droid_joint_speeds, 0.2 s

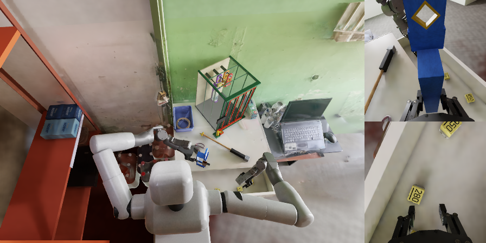R joints -75 75 47 -103 -2 -33 71, 171 -415 -63, -20 32 -93, 86 51 -1, 42. L joints -115 22 130 -101 -85 -16 -41, 280 -122 154, -37 -81 -45, -89 45 -8, 30. Camera -133 -25 1241, 52 -1 -85, -5 -100 -1

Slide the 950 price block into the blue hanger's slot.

[-0.05, 0.21, -0.06, -0.40, -0.28, -0.25, 0.03, 0.42, 0.00, 0.00, 0.00, 0.00, 0.00, 0.00, 0.00, 1.00]
